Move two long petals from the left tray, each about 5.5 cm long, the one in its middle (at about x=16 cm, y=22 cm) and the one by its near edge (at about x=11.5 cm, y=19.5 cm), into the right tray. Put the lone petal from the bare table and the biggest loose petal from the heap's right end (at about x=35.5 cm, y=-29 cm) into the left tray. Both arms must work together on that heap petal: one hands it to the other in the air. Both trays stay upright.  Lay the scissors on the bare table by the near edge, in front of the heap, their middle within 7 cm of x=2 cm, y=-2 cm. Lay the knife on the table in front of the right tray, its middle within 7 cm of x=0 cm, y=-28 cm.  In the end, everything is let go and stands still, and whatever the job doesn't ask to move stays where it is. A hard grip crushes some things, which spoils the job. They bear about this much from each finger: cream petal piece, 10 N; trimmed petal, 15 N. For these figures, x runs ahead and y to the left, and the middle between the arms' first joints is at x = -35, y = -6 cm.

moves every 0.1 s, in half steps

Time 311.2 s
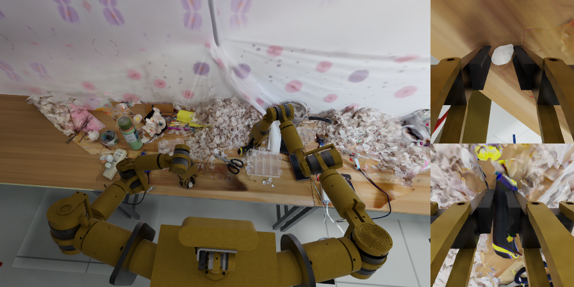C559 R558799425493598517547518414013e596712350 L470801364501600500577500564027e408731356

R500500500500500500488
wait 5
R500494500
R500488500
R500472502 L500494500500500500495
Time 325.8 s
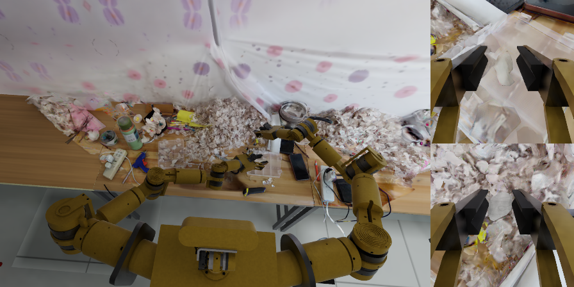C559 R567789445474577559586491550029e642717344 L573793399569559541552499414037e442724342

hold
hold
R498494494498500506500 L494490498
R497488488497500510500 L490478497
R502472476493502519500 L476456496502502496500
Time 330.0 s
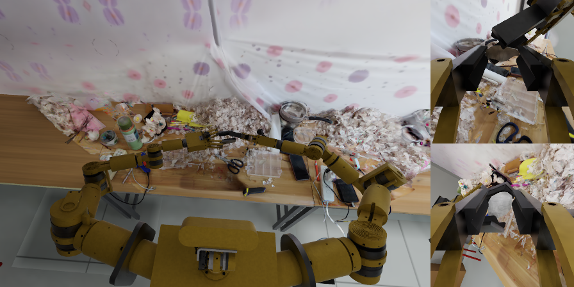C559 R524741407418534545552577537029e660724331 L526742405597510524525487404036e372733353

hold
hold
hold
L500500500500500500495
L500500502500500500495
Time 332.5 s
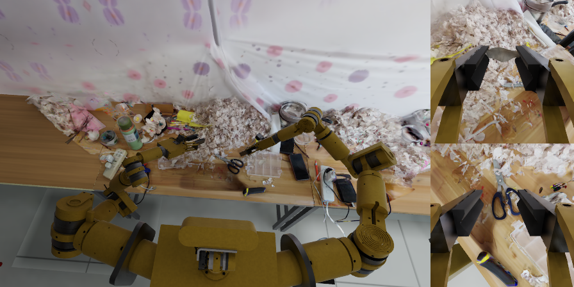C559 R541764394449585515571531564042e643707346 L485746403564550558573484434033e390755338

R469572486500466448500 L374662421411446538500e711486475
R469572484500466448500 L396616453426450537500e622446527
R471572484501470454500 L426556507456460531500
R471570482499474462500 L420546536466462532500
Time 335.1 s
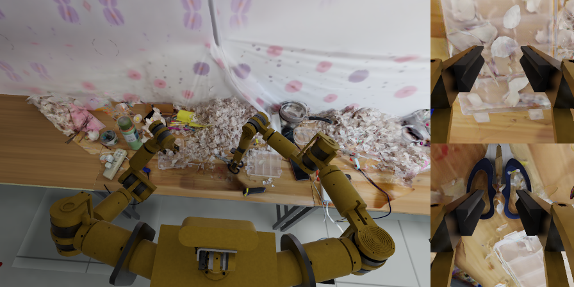C559 R534798391496600506554497584038e595704350 L442793408500597522600500497045e407744348

R500516496 L512478471510528497500
R500508500500500500495 L515492461514538497500
R500500500500500500495 L517500457516546497500
R500498500500500500493 L511510461512538497500
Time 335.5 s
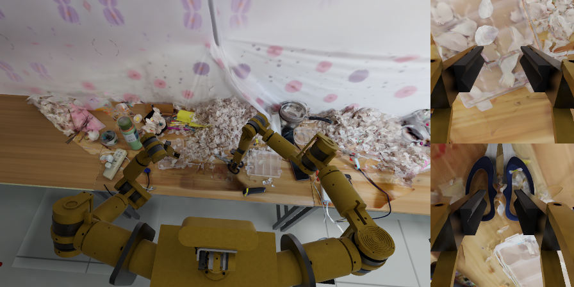C559 R534799391496600506555498584033e595705350 L446790401511595531595499468045e402750343

R500500498500500500493 L508514471508528497500
R500500500500500500493 L503512482504516500500
R500500500500500500493 L497510492502506500500
R500500500500500500493 L500504498
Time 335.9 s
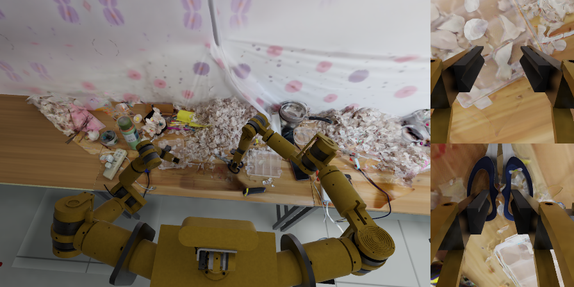C559 R534799391496600506555498584026e595705350 L446793397515594532591500458045e398754339

R500500500500500500493
R500492500500500500495
R500486500500500500495
R500468500500500500507
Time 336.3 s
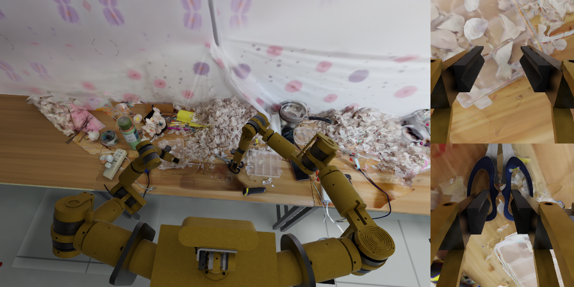C559 R534799391496600506555497584026e595705350 L446793397515594532591500458045e398754339

R500452502
R498448504
R498446504
R498460502
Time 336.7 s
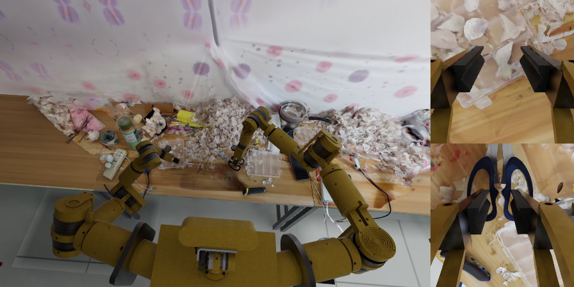C559 R534788390496600505554498584026e594699350 L446793397515594532591500458045e398754339

R498476502
R500490502
hold
hold
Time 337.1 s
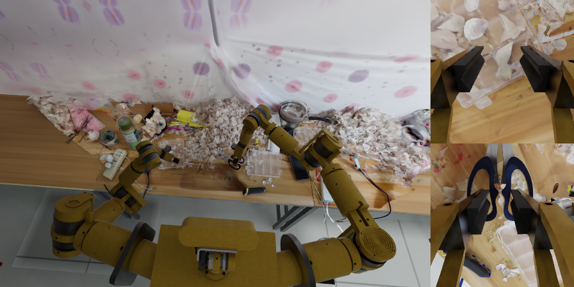C559 R533786390496600506554497584026e594698351 L446793397515594532591500458045e397754339

hold
R491500491500496500500 L500508500500500500495
R485500483500492500500 L500514498500500500495
R467500464500484500500 L498518498500500502495
R452502447500476500500 L498518498
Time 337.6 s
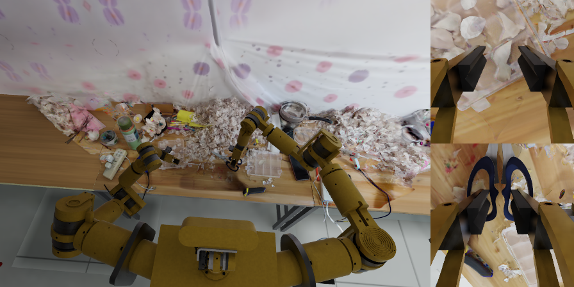C559 R529784386495600506547497588026e592698350 L447795397515593533591500457040e397755338

R439504432500470500500 L498518498
R434504422500466500500 L500518498
R434508422498466500500 L498514498
R437510426498468500500 L500510500
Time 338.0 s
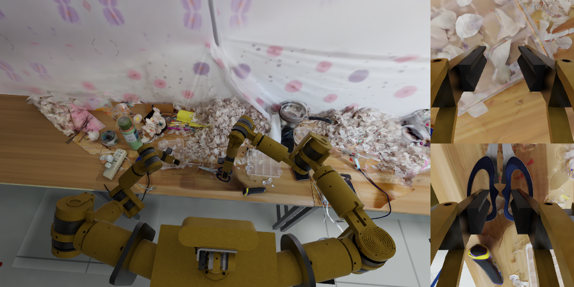C559 R516786371494600504525497597026e585700347 L447797397516593533590500457039e396756336

R450522439500478500500 L498506500500500500495
R463534453500486500500 L498504498500500500495
R476542468500492500500 L500502500500500500493
R486546477 L500500500500500500493
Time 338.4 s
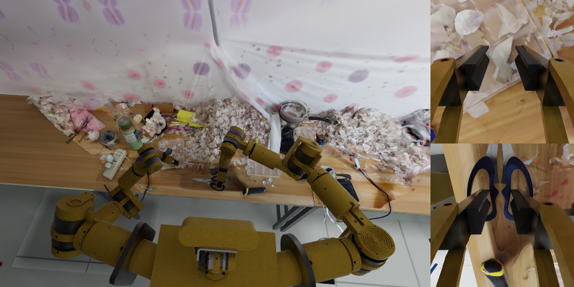C559 R509793362494600503515497599026e580704344 L447799397515593533590500457031e395757336

R495540486 L498500500500498500493
R497532490 L500500500500498500494
R498518494
R500510498
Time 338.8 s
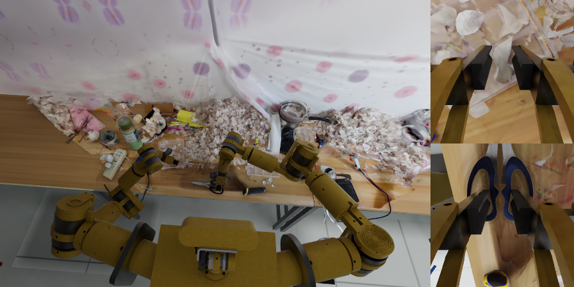C559 R508798360494600503515498599026e580708343 L447799397515593533591500457025e395757336

R500504500500500500514 L500494500500500500495
R500502498500500500513 L500490500500500500495
R500500498500500500509 L500478500500500500495
L500468502500500500507
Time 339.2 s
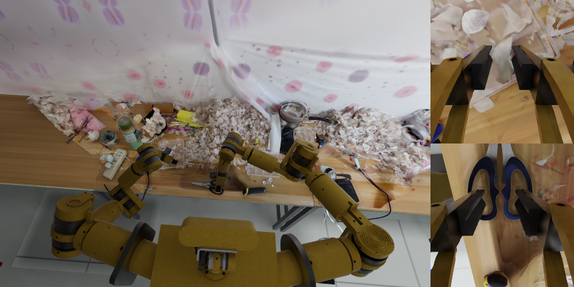C559 R508799360494600503515498599037e580708343 L445796397514594532591501458025e396755337

L502462504
L502462504
L504472504
L504482502
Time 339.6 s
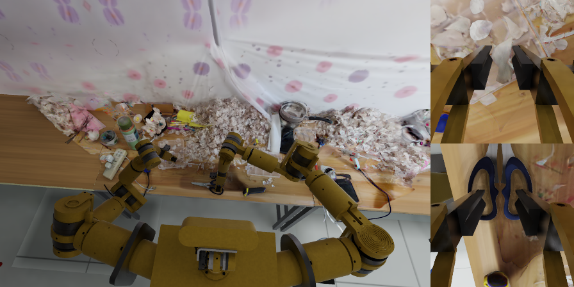C559 R508799360494600503515498599037e580708343 L445790398514594533591501458025e398753340

L502492500
hold
hold
hold
R500492500 L510492497
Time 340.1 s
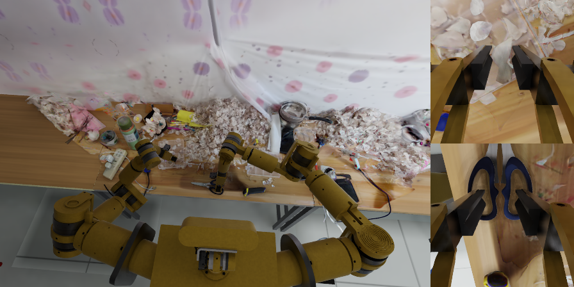C559 R508799360494600503515498599037e580708344 L445789397514594533591501458025e399752341

R500484500 L518484495
R508466501 L541468491
R516452499 L563456485502502498500
R546452499 L591456481506508494500
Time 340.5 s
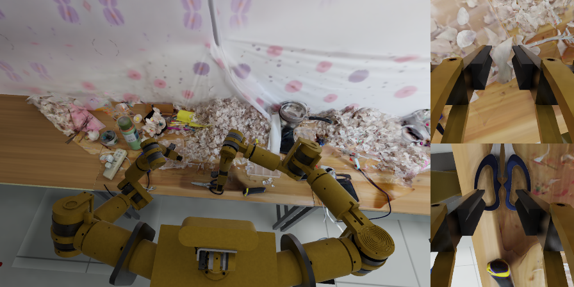C559 R509793359494600503515498599037e581706345 L453783395515593533591501458025e406749343

R572454497 L609460476507514491500
R600466497 L618474474509518491500e536484501
R618474494 L627484475513520489500e522490500
R626476495 L621494483513522489500
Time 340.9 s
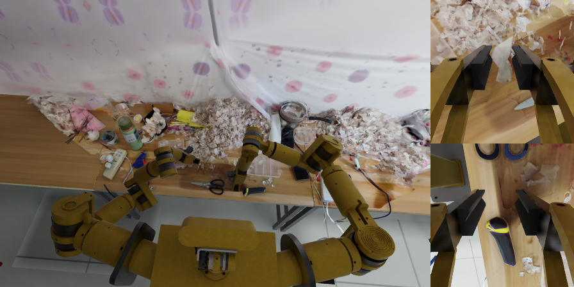C559 R532784356494600503514498599037e603705351 L482777390528588538584497445025e416746343

R628476495 L625498487513524489500
R628478493 L626502489513522489500
R628478493 L626502489511522487500e512490503
R626476493e615500484 L625504487511522487500e509486509
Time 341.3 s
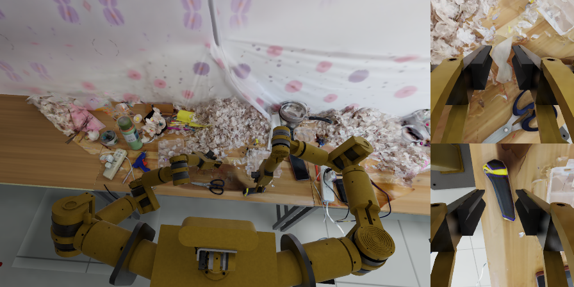C559 R558778353494600503514498599037e628704351 L511777387544581539572495431025e420745341

R626478495e616496474 L620506493515520491500
R626482493 L623510487513522489500
R630484495 L625512481513522489500e520486501
R618488498 L621514485513520489500e523480506
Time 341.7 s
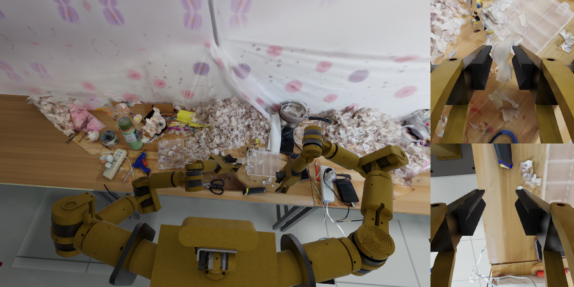C559 R581775351494600503513498599037e650702344 L534778386555573540562496421025e424743341

R606490498 L620512489515522489500
R574494499 L608518494511518491500
R546496501 L598524495508514493500
R520498499 L583530504504508498500e544464499
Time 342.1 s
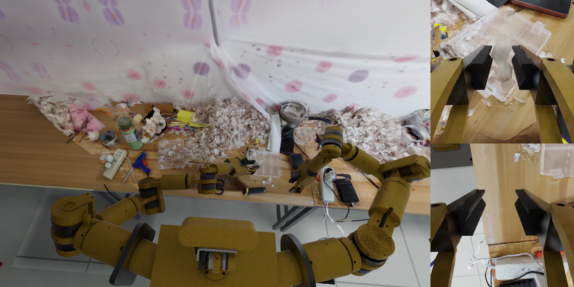C559 R597773351494600504515497599037e665699336 L558782385566565538550499413025e431740339

R506500500 L569536511e546456501
L556532522
Re502484500 L549534519
Re504482500 L535530510
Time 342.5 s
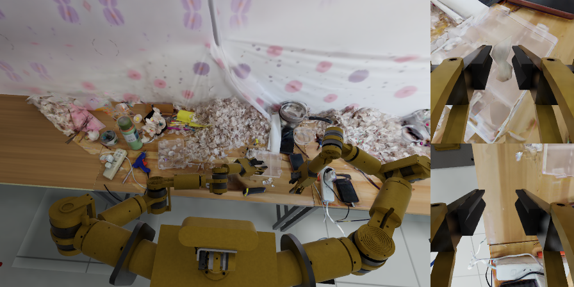C559 R597774350494600504514497599037e666698335 L572791388567565537549499413025e442732336

R502498502 L523526506e522478494
L512516503e508484503
L501508508
L500504502502500500514
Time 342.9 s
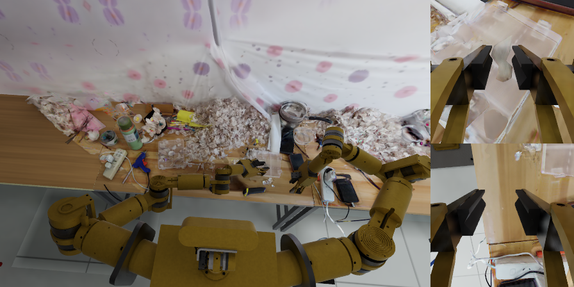C559 R597773350494600504514497599037e666697335 L575794389567565537549500413027e445729336

L498500500502500500513
Re502484500 L498500498500500500508e493494513
Re502484500 Le495492510
R502498502 L498498506
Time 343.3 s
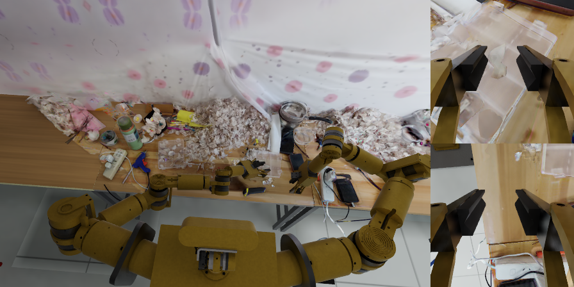C559 R597773350494600504514497599037e666695335 L575794387567565537549500413037e445728336

hold
hold
hold
hold
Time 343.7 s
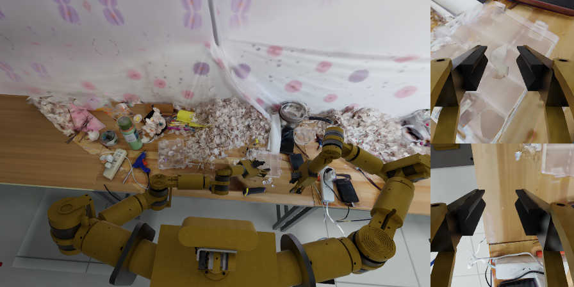C559 R597773350494600504514497599037e666695335 L575794388567565537549500413037e445728336

hold
hold
hold
L498494498
L496488496
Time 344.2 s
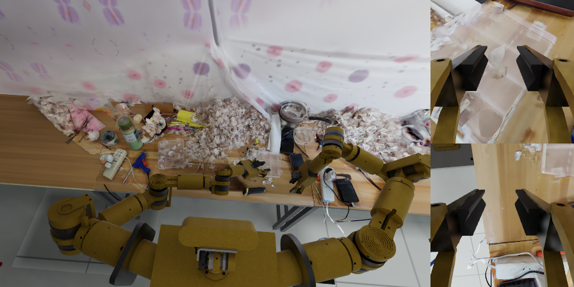C559 R597773350494600504514497599037e666695335 L575793387567565537549500413037e444728337

L487470493
L481454489
L469438484e458476553
L460424477e452470558
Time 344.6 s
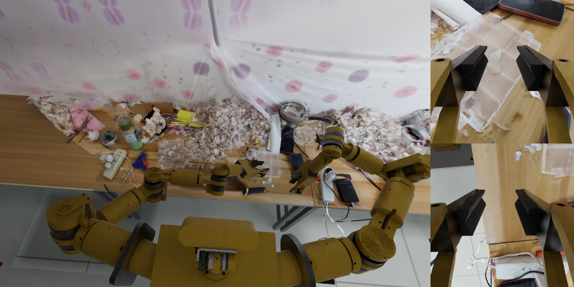C559 R597773350494600504514497599037e666695335 L570783383567565536549499413037e439725344

L455424483
L460428477
L473450484
L483468491
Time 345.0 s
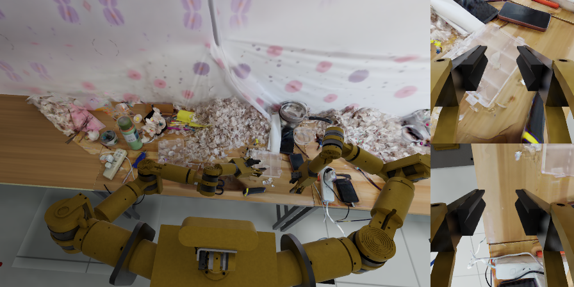C559 R597773350494600504514497599037e666695335 L563770378567565537548500412037e433722350

L492486497e491486513
L498496500e495488508
hold
hold
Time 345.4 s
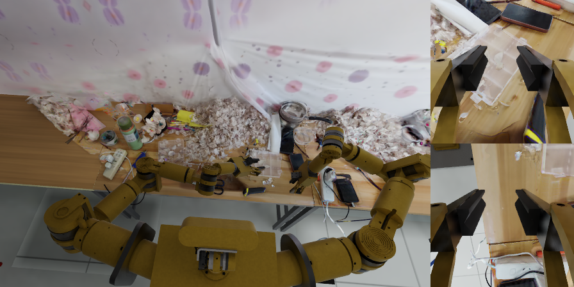C559 R597773350494600504514497599037e666695335 L562769379567565537549500413037e432720352

hold
hold
hold
hold
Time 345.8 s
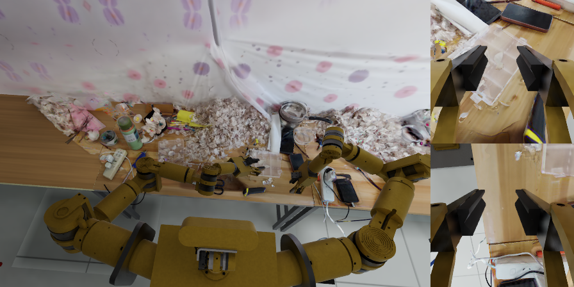C559 R597773350494600504514497599037e666695335 L562769379567565537549500413037e432720352

hold
hold
hold
hold
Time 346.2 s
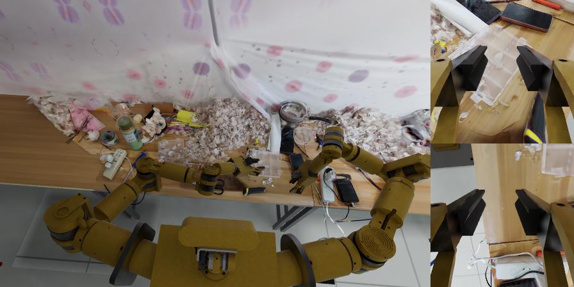C559 R597773350494600504514497599037e666695335 L562769379567565537549500413037e432720352

hold
hold
hold
hold
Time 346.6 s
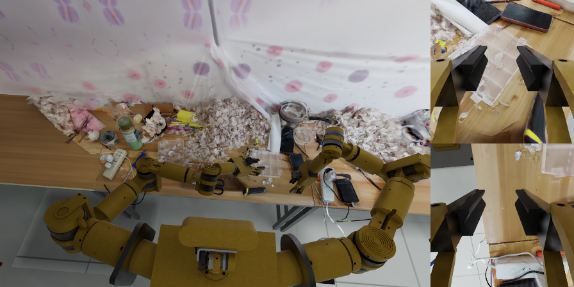C559 R597773350494600504514497599037e666695335 L562769379567565537549500413037e432720352

done
